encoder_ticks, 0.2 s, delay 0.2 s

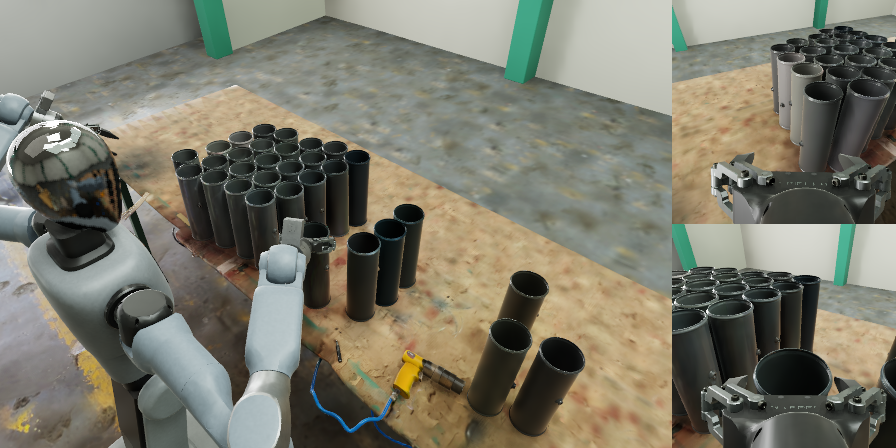R joints -160 -1 139 133 101 -33 13, 482 -172 252, 74 48 -47, 54 -84 0, 103. L joints 145 -33 -139 -90 -51 33 80, 305 568 302, 72 -40 -56, -49 -87 -1, 103. Camera -146 -866 1080, 55 53 -64, 69 -72 0
231,2038,3631,3556,3199,1674,2197,103,3699,1677,467,1023,1464,2427,2956,103

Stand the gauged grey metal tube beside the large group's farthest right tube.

225,2030,3625,3550,3190,1681,2199,62,3699,1677,467,1023,1464,2427,2956,103
